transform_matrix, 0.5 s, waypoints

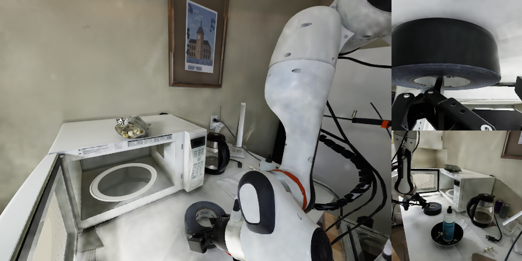R 457 154 53, 77 -18 -62, 24 97 2, 88. Camera 254 465 502, 58 -76 -30, -78 -62 4
matrix: -0.598 0.238 0.765 0.457 0.160 0.971 -0.178 0.154 -0.785 0.016 -0.619 0.053; gripper: 0.088

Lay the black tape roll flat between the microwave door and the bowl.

matrix: -0.599 0.238 0.764 0.432 0.150 0.971 -0.185 0.155 -0.786 0.004 -0.618 0.118
